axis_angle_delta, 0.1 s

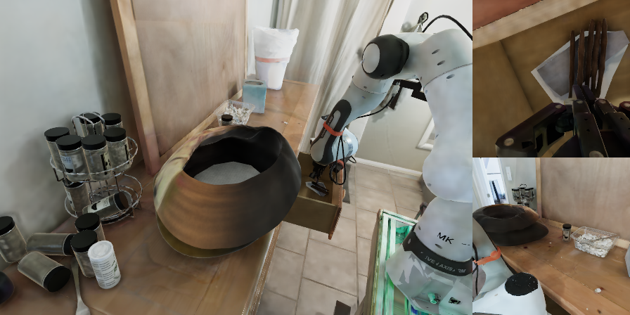R 344 -467 62, -3 -14 -99, 20 97 -14, 4. Camera 240 594 789, 37 -76 -53, -88 -48 6

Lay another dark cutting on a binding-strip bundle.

gripper: 1.8
